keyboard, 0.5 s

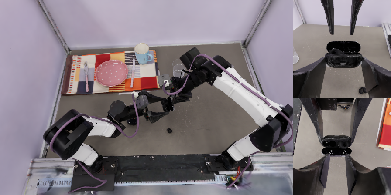R 75 711 400, -68 73 -9, -22 -8 97, 31. L 39 759 392, 97 -14 22, 23 6 -97, 67. Camera 951, -4 87 50, 100 5 0

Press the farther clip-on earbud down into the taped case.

L> x41
